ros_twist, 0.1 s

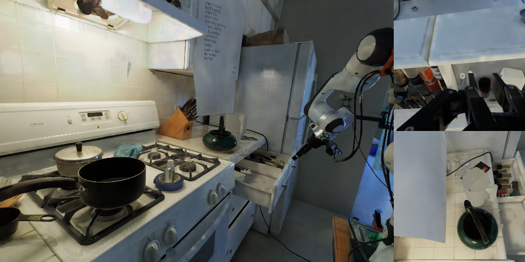R 336 -509 209, 54 -9 -83, 15 99 -1, 25. Camera 259 671 544, 53 -82 -22, -83 -55 8

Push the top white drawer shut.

twist: {linear: {x: -0.036, y: -0.002, z: -0.137}, angular: {x: -0.01, y: 0.03, z: 0.12}}
gripper: {position: 0.025}
